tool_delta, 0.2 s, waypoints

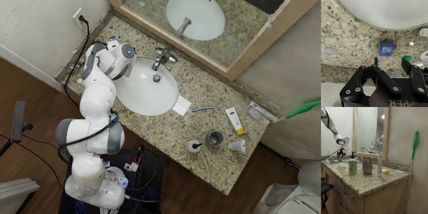R -311 1175 488, -49 85 17, -33 -1 -94, 61. Camera 1241, 0 98 19, 100 0 0

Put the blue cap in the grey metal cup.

R509497515501488501501
